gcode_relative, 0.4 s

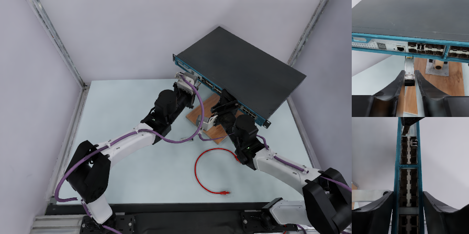R 398 -146 292, 92 38 4, -4 -3 100, 42. L 437 -42 304, 82 -57 3, -57 -82 -8, 13. Camera -124 20 925, 56 2 -83, -2 -100 -3

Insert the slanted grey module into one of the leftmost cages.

T1 G91 G1 X-0.4 Y0.4 Z0.0 A0.0 B0.0 C0.0 S35.1
T2 G91 G1 X5.8 Y-7.2 Z-0.2 A0.0 B0.0 C0.0 S0.2
